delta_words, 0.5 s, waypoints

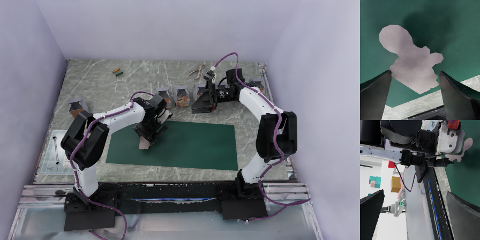R 102 729 464, -98 18 -7, 14 92 35, 87. L -94 904 403, 8 99 9, 77 0 -64, 68. Camera 952, 5 87 49, 100 -6 0

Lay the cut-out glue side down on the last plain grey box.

R left 35 down 1 away 5 tipnear 3 cw 1 tipleft 3 open 1 L left 22 up 60 away 13 tipaway 8 ccw 6 tipright 20 close 10
